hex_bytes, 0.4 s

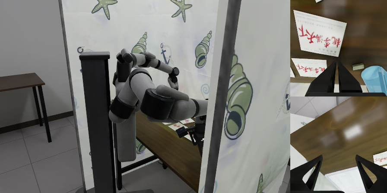R 242 536 782, -1 100 -2, -14 1 99, 89. L 212 590 1430, -4 100 -4, -58 1 81, 5. Base. Camera 616, 0 34 94, 100 0 0

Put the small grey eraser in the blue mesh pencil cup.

80080080080080080002E7B884E739773716498B0D800800800
